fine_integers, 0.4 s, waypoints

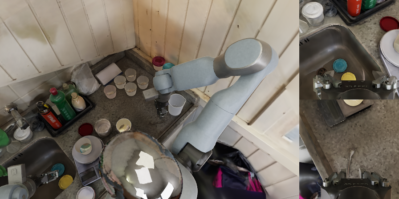R 262 -350 266, 1 3 -100, 90 -44 -1, 29. L 419 218 283, 41 -27 -87, -56 -83 0, 94. Camera -56 53 1200, 38 -40 -83, -72 -70 0
26153,-35007,26555,-26484,-16519,-331,2941,41918,21803,28321,27779,-8544,7284,9401

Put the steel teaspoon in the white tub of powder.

25702,-35419,25931,-26547,-16663,1,2902,41394,21919,29126,27786,-8494,7249,9476
